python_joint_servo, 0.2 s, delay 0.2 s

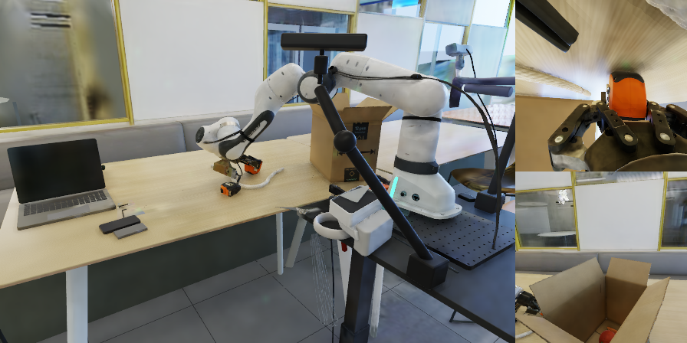R joints 34 73 4 -57 -53 94 136, 649 217 38, 16 -82 -55, 98 19 0, 47. Camera -585 926 496, 81 -48 -33, -51 -86 0
arm.servo_j([0.585, 1.270, 0.064, -0.987, -0.933, 1.632, 2.375])
arm.gripper.move(0.047)

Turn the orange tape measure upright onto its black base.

arm.servo_j([0.613, 1.091, -0.005, -1.288, -1.114, 1.760, 2.383])
arm.gripper.move(0.006)
